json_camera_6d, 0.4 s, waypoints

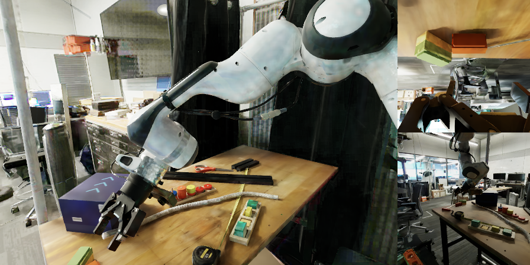R -227 260 500, -46 81 -37, 72 9 -69, 76. Camera 471, -5 -97 -25
{"arm": {"position": [-0.227, 0.260, 0.500], "rotation": [0.522, 0.581, 0.625, 0.719, 0.095, -0.689], "gripper": 0.076}}

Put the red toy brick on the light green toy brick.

{"arm": {"position": [-0.236, 0.286, 0.518], "rotation": [0.492, 0.604, 0.628, 0.710, 0.140, -0.690], "gripper": 0.076}}
